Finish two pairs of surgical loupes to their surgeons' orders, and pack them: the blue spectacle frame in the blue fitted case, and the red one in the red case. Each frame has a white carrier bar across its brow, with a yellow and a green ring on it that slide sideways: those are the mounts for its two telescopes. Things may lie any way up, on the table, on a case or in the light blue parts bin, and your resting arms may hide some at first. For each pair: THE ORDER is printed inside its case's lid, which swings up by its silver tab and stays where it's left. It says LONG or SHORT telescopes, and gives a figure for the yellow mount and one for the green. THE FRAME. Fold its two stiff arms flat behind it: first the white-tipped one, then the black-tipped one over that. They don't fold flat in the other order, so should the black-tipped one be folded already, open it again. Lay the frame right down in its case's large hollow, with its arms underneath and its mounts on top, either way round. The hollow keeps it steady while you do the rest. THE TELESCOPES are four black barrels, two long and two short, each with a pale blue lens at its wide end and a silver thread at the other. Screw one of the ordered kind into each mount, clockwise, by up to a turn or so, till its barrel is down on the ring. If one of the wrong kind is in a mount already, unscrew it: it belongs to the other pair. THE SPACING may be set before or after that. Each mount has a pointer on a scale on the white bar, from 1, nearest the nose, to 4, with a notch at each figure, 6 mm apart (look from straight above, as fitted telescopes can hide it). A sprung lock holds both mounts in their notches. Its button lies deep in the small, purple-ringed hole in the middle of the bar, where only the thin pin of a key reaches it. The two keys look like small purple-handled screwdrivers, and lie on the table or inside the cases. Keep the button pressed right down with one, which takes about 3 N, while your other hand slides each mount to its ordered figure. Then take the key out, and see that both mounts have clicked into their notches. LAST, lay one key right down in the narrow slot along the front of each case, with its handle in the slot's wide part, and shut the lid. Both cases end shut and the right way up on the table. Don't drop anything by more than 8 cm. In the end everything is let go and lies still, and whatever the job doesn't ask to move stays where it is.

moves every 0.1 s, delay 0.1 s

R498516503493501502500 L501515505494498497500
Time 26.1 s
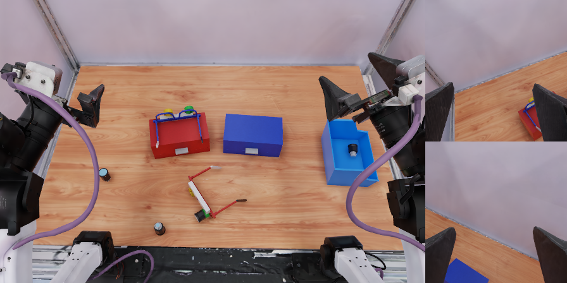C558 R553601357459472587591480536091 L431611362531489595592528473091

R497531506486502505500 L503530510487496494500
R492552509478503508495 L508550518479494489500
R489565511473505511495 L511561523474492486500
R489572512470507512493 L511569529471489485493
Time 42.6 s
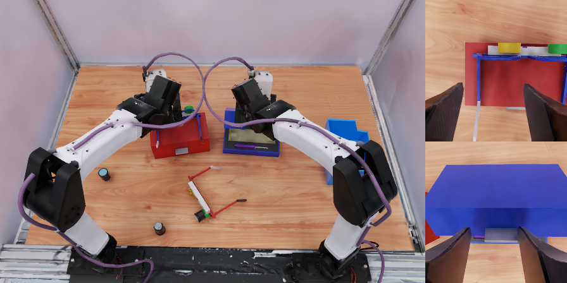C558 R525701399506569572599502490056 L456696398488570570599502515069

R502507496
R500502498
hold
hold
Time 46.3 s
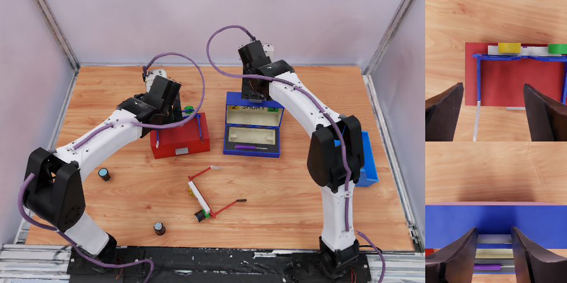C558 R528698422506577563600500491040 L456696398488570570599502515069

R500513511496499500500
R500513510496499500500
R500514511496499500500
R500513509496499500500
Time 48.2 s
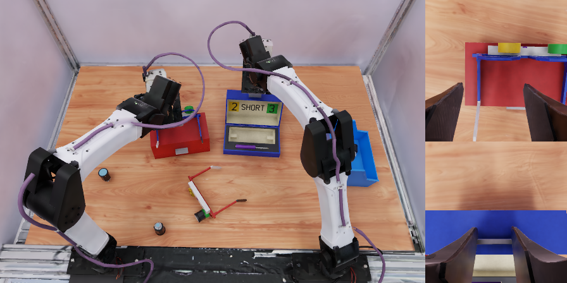C558 R528701429506577564600500491040 L456696398488570570599502515069

R500501498
R500501498
R500501498
R500501498
R500501498
R500501498
R500501498
R500501498
R500501498
R500501498
R500501498
R500501498
R501502497498500500490
R502502496497500499490
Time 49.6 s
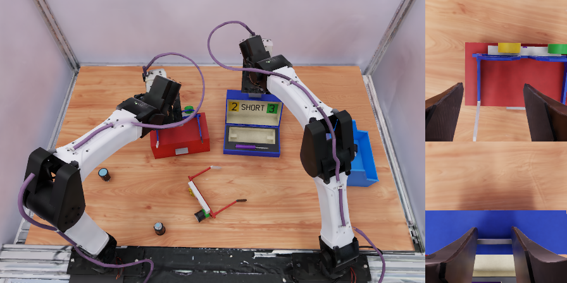C558 R528701429506577564600500491040 L456696398488570570599502515069

R501501498498500500522
R499500500499500500522
R499500501500500500520
R500497503
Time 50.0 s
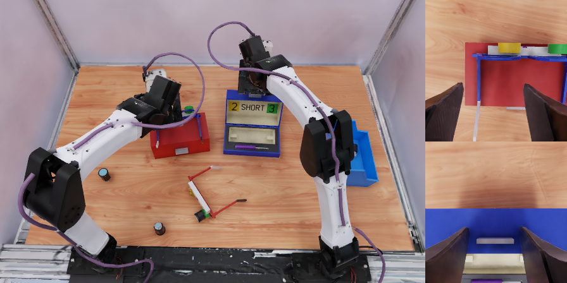C558 R528702428505578562600501491061 L456696398488570570599502515069

R502487496500500498500
R502480489498499497500
R503473482499500496500
R503469478501500496500
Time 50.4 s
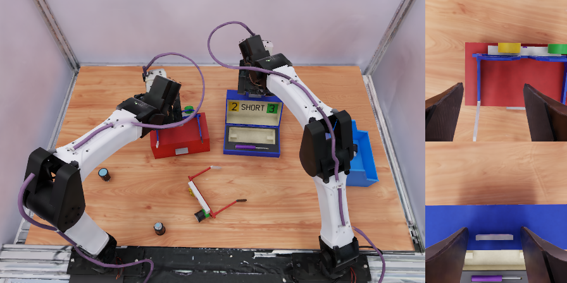C558 R528700426505580560599501490062 L456696398488570570599502515069

R500473482502500497500
R498471489505499499500
R498472497507499500500
R500476500507499499500
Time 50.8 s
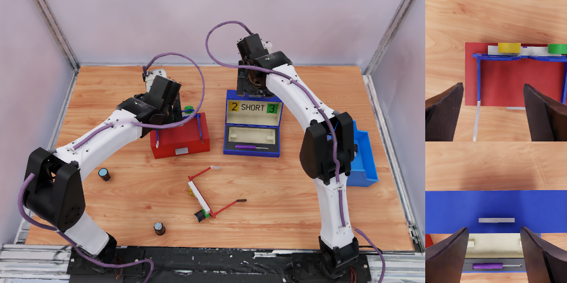C558 R527698423505581559600501490062 L456696398488570570599502515069

R501479500506499499500
R501479500506499499500
R501479500506499499500
R501479501506499499500
R501479500506499499500
R501480501506499499500
R501484501505500499500
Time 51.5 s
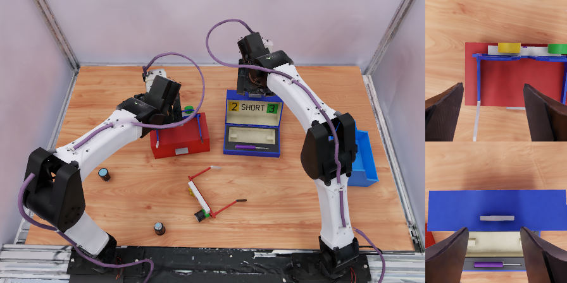C558 R527693423504579562600502490062 L456696398488570570599502515069

R501492501503500498500
R501502501
R501508501
R501508501
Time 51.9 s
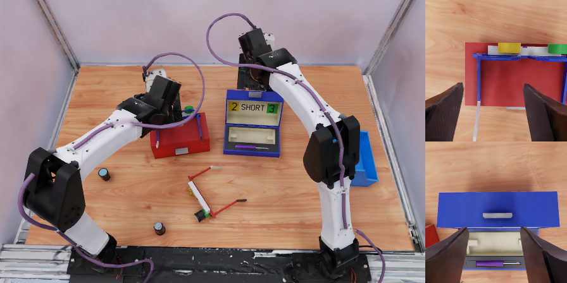C558 R527691423505577564600502490062 L456696398488570570599502515069

R501508501
R500508500
R500508500
R500508500
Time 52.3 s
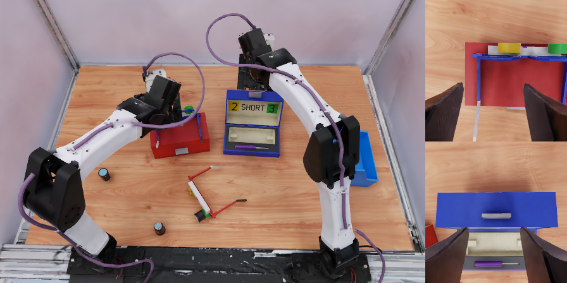C558 R527691423505577564600501491062 L456696398488570570599502515069

R500508500
R500507500
R500506500
R500503500
hold
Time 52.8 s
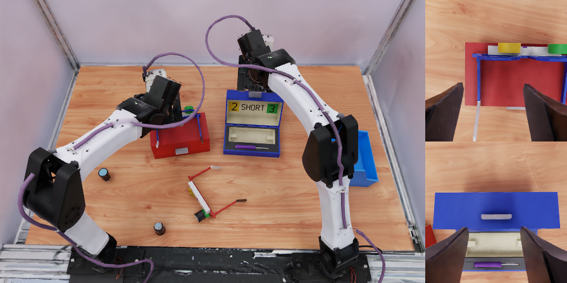C558 R527693423506578563600500491062 L456696398488570570599502515069

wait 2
L503502508501501497500
L507503515502501495500
L508507519502502495500
L508511521501502496500
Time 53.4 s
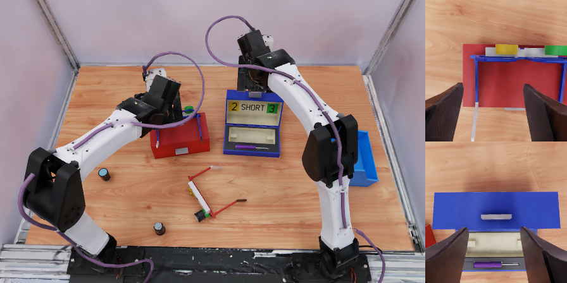C558 R527693423506578563600500491062 L457696399490569571599499515069

L503512514499501500500
L499510507497500503500
L501507510500502501500
L503505515502502499500
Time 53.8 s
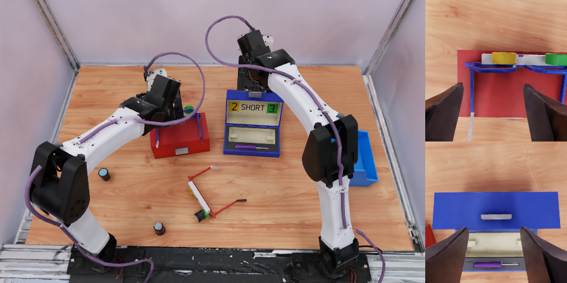C558 R527693423506578563600500491062 L457699401490570570599499515069

L505506519503503498500
L504508519503502498500
L502509516502502500500
L501508513
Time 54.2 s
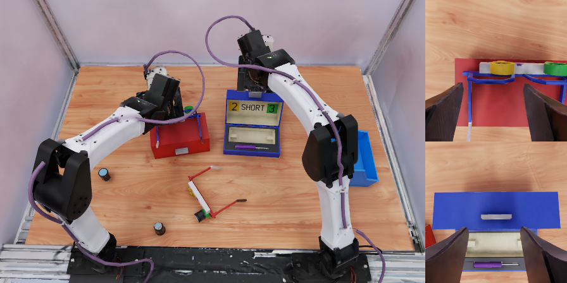C558 R527693423506578563600500491062 L457701405491569572599497515069

L499509508499501502500
L498511505497501502500
L497513503496500503500
L497511503496500503500
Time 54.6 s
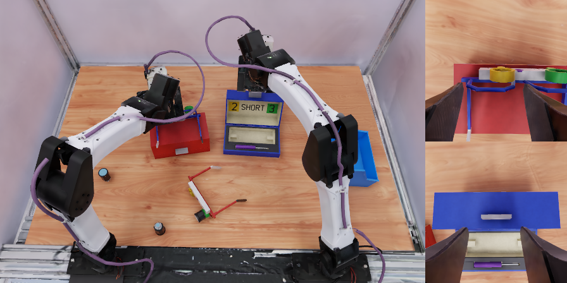C558 R527693423506578563600500491062 L456702406490569572599498515069

L498509502497501502500
L498506502498501502500
L499504502
L499503502
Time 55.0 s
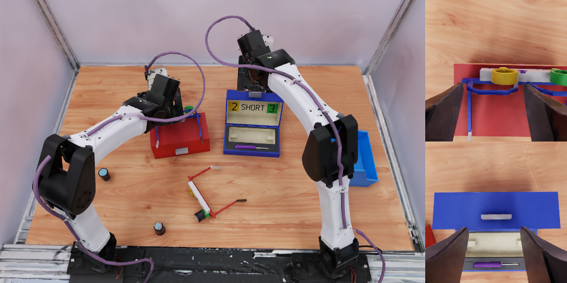C558 R527693423506578563600500491062 L456703406490570571599499516069

L499503502498501502477
L499503502498501502477
L500502502499500501483
L500502501499500501489
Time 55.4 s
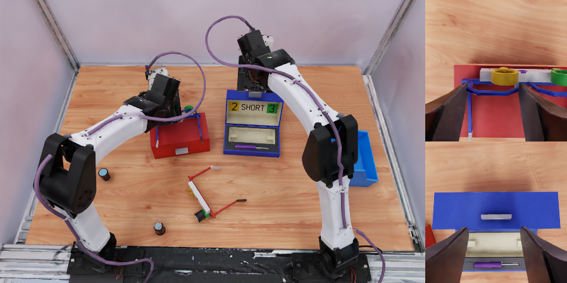C558 R527693423506578563600500491062 L456704407490570570599500515058

L499502500499500501489
L499502499499500501489
L499502499
L499502498
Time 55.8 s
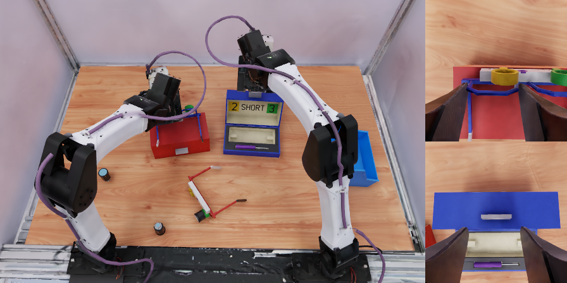C558 R527693423506578563600500491062 L456704407490570570599500515058

L499502498
L499502499
L499502498
L499502499
L499502499
L499502499
L499502499
L499502499
L499502499
L499502499
L499502499
L499502499
L499502499
L499502499
L499502499
L499502499
L499502499
L499501499
L499501499
L499501499
L499501499
L499501499
L499501499
R500499486494500505500 L499491495498501501490
R500499472487499509500 L499481491496501502490
R499493455478501517495 L519466490506512503490
R497484442473503524495 L541452491517523503490
R498472435470507529492 L560447487528535504490
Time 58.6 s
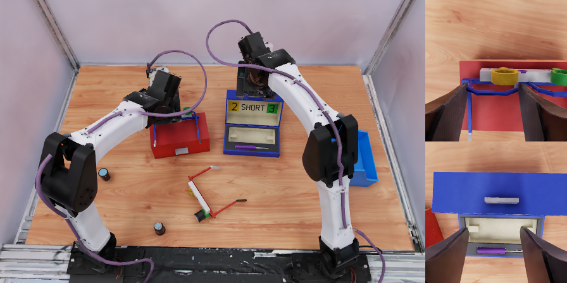C558 R526696412495589545599511490057 L459702403491571569600509504058

R496463431468510533495 L574443481534542504490
R493460429467512534493 L578438482540544502490
R490462428465513534500 L580434486543543501490
R489466429465514533494 L582430486546542498490
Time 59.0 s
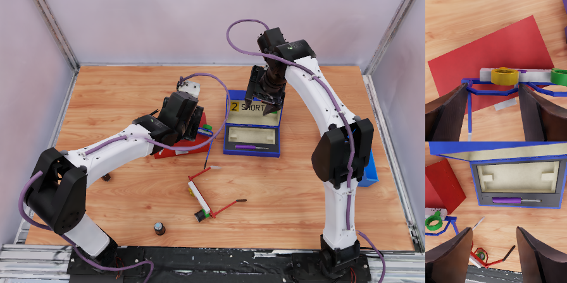C558 R525688397474594523591531475050 L475699393514559580592522468058

R489470430464514532500 L585427483548541496490
R490476439468513527500 L575427485545535493490
R490477451473511523500 L565426487542529490490
R492483473484508515500 L542433495531518488490
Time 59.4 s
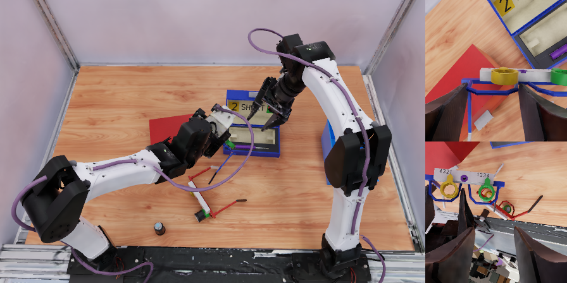C558 R522682380451587500576543451047 L495693386542536583570545445058

R495488488493505509500 L525446499522510488490
R498491496497503505500 L515456501514506487490
R500493497499502504500 L512463500510504487490
R500493497499502503500 L512465499509504486490
